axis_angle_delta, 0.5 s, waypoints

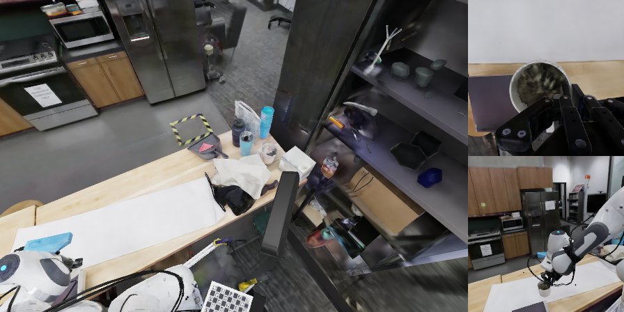R 339 259 180, 19 6 -98, -40 -91 -13, 6. Camera -149 -203 1116, 45 -35 -82, -62 -78 0

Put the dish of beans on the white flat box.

position: -1.7 9.0 0.0; rotation: 0.20 0.05 0.98 9.2; gripper: 0.0
